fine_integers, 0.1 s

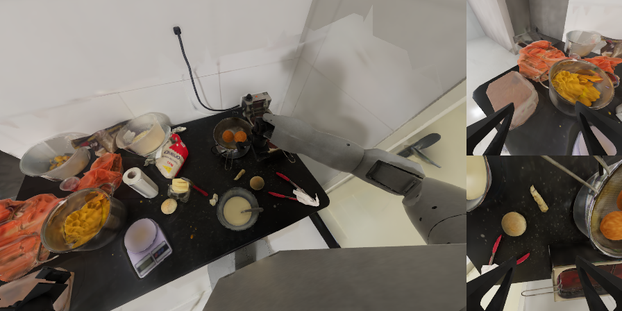R 534 -217 208, 7 1 -100, 99 -8 6, 88. L 292 588 285, 64 64 -42, 71 -71 0, 89. Base. Head -20 58. Camera 178 36 834, 51 -19 -84, -34 -94 0
53408,-21718,20823,22790,21071,864,8806,29213,58800,28541,-21670,-8988,-13910,8915,0,0,0,-3481,10047

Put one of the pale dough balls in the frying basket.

48194,-21444,19926,22348,21856,354,8976,29213,58800,28519,-21682,-9003,-13896,8915,0,0,3,-3480,10062
